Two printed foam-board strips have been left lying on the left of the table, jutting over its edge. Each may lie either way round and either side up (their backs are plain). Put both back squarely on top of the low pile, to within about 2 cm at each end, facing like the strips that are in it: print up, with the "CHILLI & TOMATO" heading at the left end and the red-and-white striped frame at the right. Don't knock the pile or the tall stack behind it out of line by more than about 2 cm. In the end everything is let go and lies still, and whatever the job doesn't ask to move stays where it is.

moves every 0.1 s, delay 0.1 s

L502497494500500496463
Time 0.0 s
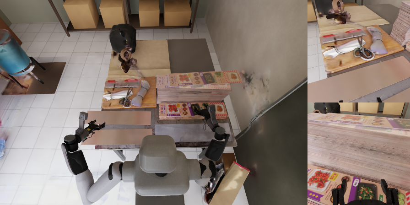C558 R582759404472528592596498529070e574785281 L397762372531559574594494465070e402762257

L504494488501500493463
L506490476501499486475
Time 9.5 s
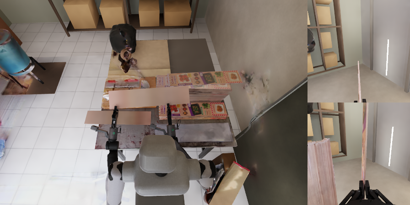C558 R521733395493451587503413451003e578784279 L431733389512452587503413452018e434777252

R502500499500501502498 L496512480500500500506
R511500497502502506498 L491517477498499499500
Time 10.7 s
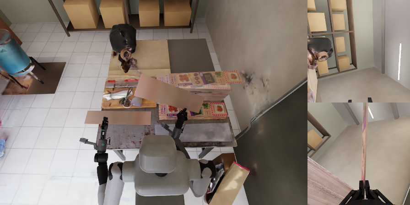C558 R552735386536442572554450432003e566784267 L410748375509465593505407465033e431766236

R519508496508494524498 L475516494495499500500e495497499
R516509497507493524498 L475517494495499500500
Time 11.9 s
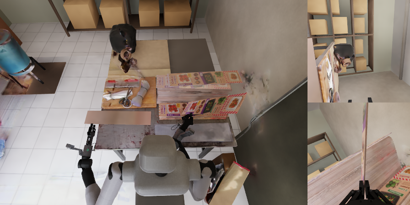C558 R565753385554481582576553462002e565783262 L381769370509484598502401484033e418762238

R489517504500487525498e521497500 L477519499496501499500
R486516505500487524498 L477519500497501498500
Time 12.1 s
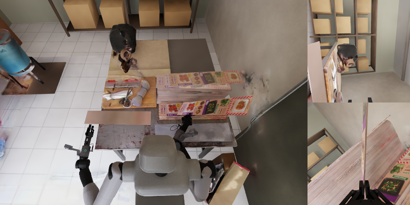C558 R563757386549491587567567469002e568782261 L377773370509487599500401487033e415761240

R485515505500487524498 L479519500497502498500
R484517506498488523498 L480519501497503498500
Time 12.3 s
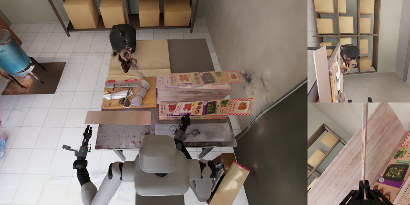C558 R558762388539501592553582477002e571782261 L371778370511489599498401489033e411761243

R484516506497489522498 L480520501497502498500
R483516507496489523498 L481520502497502498500
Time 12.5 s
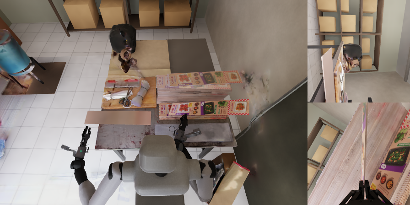C558 R556765389532508594543588478002e573781261 L368780370512491599497400491033e409761245

R483515507496489522498 L483520502498503498500
R483515508496490521498 L483519502498503498500
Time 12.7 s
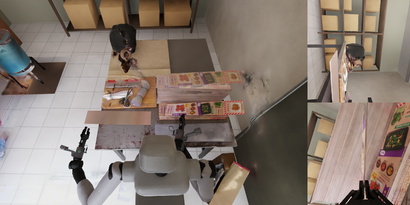C558 R550770391519517597525594478002e576781261 L364785371515492599495400493033e405761250

R483516509495491520498 L484519503498503497500
R486517512496493516498e495502503 L486519503498502498500
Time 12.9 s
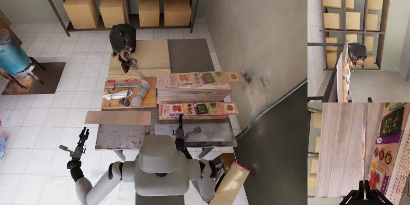C558 R547773393512522597514596477002e576781261 L362788371516493598493400494033e403761253

R490517515497495512498e492503504 L487520504498502498500
R495518514498497507498 L492521506
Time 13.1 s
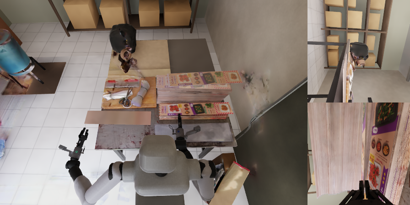C558 R544777396502526597503597474002e575781262 L359794372519495598491400496033e401761258

R498514514499499503498 L494521510499501499500e489499524
R499510510 L499519512e491500522
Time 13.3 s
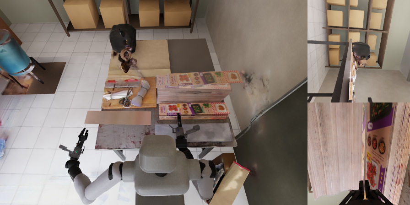C558 R543779398501526597501597474002e575782263 L358797373519495598491401496033e399761262

R500504506 L501517514
R500501503 L502510512
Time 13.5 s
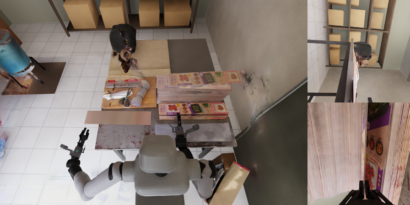C558 R543781400501527596500596473002e574782265 L358800375520495598490401497033e398761266

L501504510
L501502505
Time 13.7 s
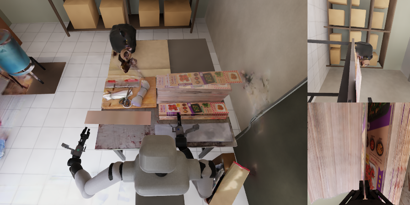C558 R543781400501526596500596474002e574782265 L358802378520495598490400497033e398762268

L501502502
hold
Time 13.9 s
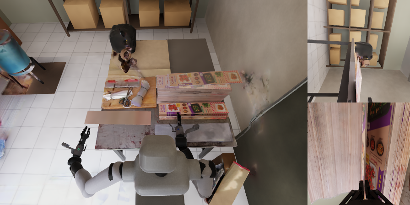C558 R543781400501526596500596474002e574783265 L358802378520495598490401497033e398762269

hold
hold
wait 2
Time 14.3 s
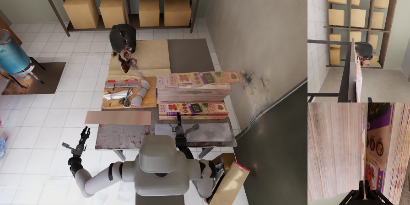C558 R543781400501526596500596474002e574783265 L358802378520495598490401497033e398762269

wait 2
R502502502 L501498505500500502500
R503503505 L501496511499500504500
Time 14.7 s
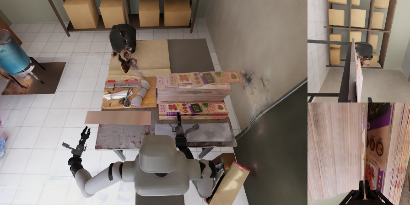C558 R543781401501526596500596474002e574783265 L358802379519496598491400497033e398762269

R504504504 L504494521498501506500
R502503502 L504491528498500507500
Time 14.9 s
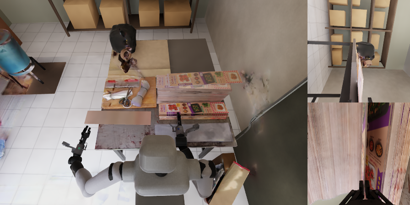C558 R544782402501526596500596474002e574783266 L359803382520499598495400500033e398763270

R501502500 L504491527499500505500
L505493522
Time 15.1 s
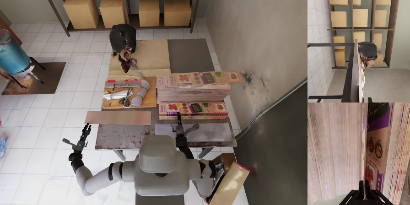C558 R544782402501526596500596474002e574783266 L360801387519500598499400501033e398763271

R501502500495500499520 L503497513501501500466
R501504501490500499520 L502498507501501500466
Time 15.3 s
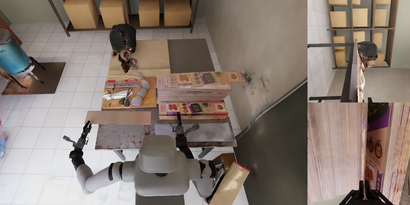C558 R544784401501530595501595470006e574783267 L361800391520500598500400500020e398763274

R501500502482501499515 L500500502500500500479
R501498501474501499500
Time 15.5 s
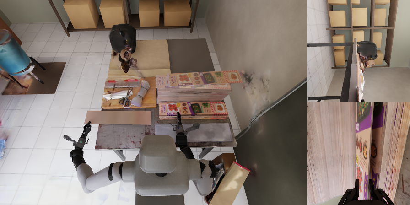C558 R544786401501539592501592461020e573784271 L361801392520500598500400500002e398763274

R500492501479500500500
R501491500486500500500
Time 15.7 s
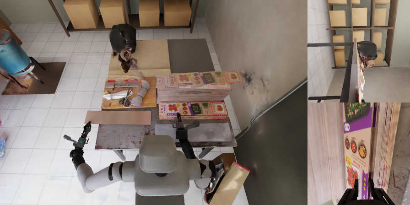C558 R544786400501560580501580440021e571786282 L361801392520500598500400500002e398763275

R501497497492500500500
R500500497497501500500
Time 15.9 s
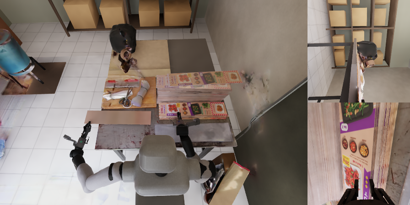C558 R544786400501564577501577436021e570786286 L361800392520500598500400500002e398763275

R500505494
R500508493e502500491
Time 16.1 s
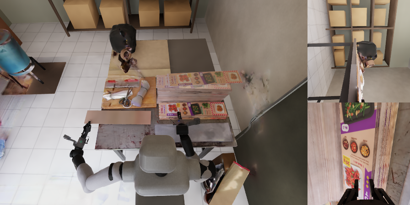C558 R544786399502566575501575434021e568786287 L361800392520500598500400500002e398763275

R502506489504500500500e511498478 Le496496499
R501504485508500500500 Le496496499
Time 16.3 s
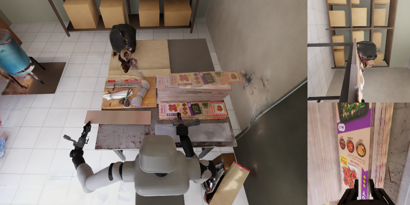C558 R544787398502564577500577436021e568786284 L361800392520500598500400500002e398763274

R501497480512500500512
R501488479516499500512
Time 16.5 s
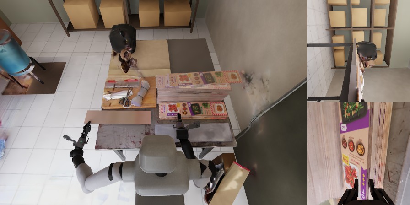C558 R544786396502557582500582443023e571785277 L361800392520500598500400500002e397763274

R500489481515499500508
R500493485513500500500
